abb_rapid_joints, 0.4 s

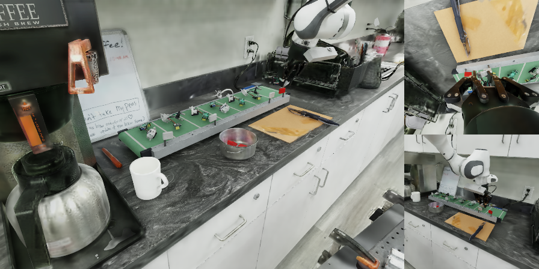R joints -26 20 14 -111 0 146 -14, 671 -146 133, 28 0 -96, 3 100 1, 37. Camera 46 625 425, 75 -45 -49, -52 -86 -1
MoveAbsJ [-26.1,19.7,13.7,-110.6,0.3,146.1,-13.6], vmax, fine, tool0;
g_MoveTo 36.6;

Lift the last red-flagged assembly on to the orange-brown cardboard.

MoveAbsJ [-17.9,2.1,8.6,-140.1,-16.4,159.3,32.8], vmax, fine, tool0;
g_MoveTo 0.0;
